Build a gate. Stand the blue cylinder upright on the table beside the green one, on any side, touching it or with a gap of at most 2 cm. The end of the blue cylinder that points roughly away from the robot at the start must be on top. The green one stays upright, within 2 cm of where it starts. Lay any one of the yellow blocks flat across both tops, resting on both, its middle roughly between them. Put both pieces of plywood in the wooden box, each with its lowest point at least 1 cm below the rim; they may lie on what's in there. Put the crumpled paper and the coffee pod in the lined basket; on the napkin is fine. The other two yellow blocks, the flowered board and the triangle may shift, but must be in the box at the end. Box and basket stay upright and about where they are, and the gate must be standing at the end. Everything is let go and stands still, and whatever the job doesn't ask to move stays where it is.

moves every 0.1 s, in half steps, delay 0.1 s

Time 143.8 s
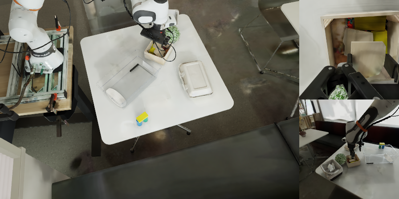C563 R502779487499600504414498552055e407645471

R524530486491504498490
R521528486491504498490
R518526486493504499490
R515524487493502499490
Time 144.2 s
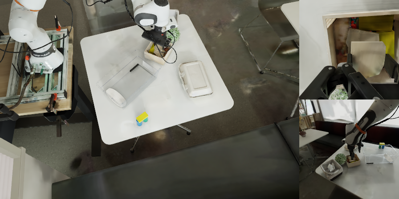C563 R504782487500600504415498552055e409648471

R515524487493502499490
R515524487493502499490
R510520487492502501490
R504516488492502501490
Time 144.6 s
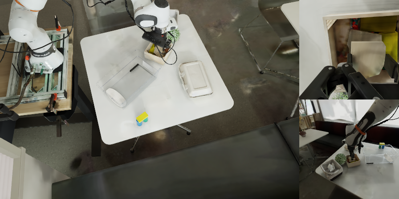C563 R504784486500600504415498552055e410649471

R504512488493502499490
R504510488493502499490
R504510488493502499490
R504510488493502499490
R504510488492502501490
R501510488492502501490
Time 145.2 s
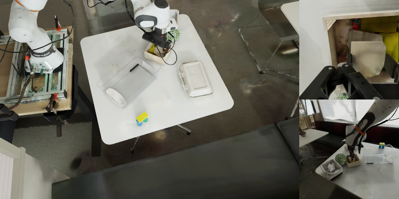C563 R504784486500600503415498552055e410649471

R503510490493502499490
R503508492494502501490
R505504496
R506500499
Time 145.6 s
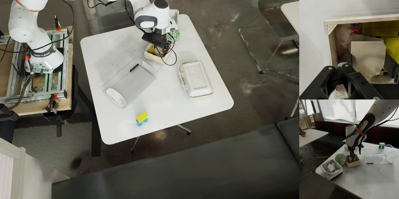C563 R504786485500600501415499553055e411650471

R506498502
R502498504
hold
hold
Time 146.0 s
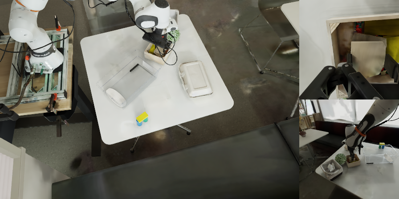C563 R505786485500600500415500553055e411650472

hold
R497500498
hold
hold
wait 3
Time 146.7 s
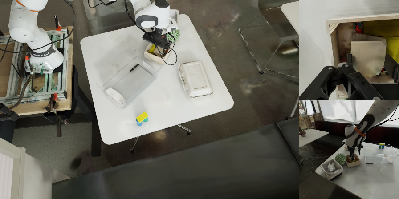C563 R505786485500600500415500553055e411650472

hold
R500498500500500500514
R500500500500500500510
R500500500500500500510
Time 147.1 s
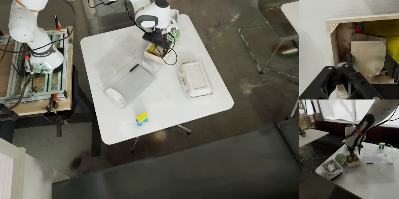C563 R505786485500600500415500553061e411650472

hold
hold
hold
hold
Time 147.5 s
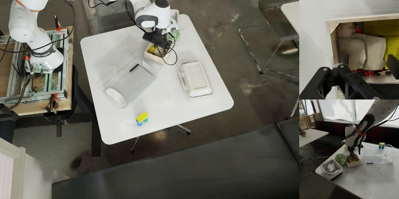C563 R505786485500600500415500553065e411650472

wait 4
R493478499
R488456499
R486430499
R483408499
R478388498500500500510
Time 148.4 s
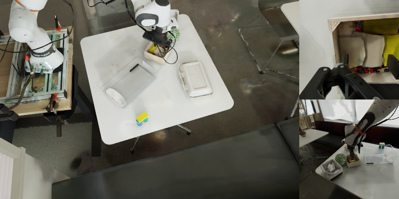C563 R505780485500600500415500553065e409647472

R472376496500500500510
R470382497500500500520
R470392497500500500512
R472416496500500500510
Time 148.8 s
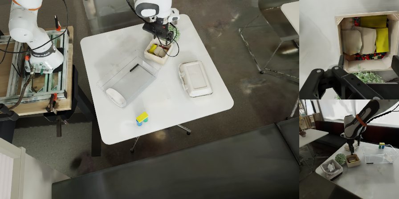C563 R505763485500600500415500553087e403640471

R475436496
R480458497
R482470497
R484478498
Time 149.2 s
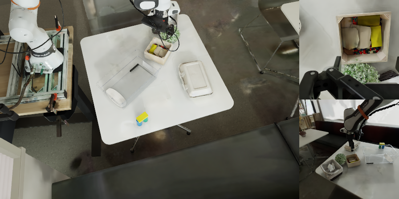C563 R505755485500600500415500553088e399636470

R487482497
R493486499
R500488500
R500490500
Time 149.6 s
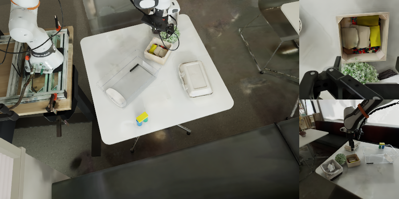C563 R505754485500600500415500553088e399636470

R500492500
R498492499
R498494499
R498494499
R498496499
R497496500
R497496500
R497498500
hold
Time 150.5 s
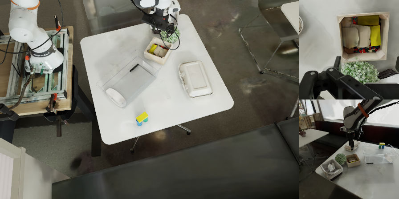C563 R505753485500600500415500553087e399636470

hold
hold
hold
hold
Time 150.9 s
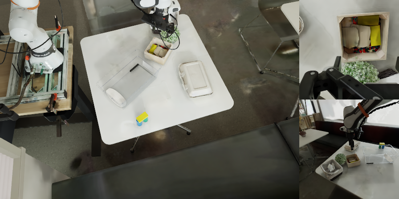C563 R505753485500600500415500553087e398636470

hold
hold
hold
hold
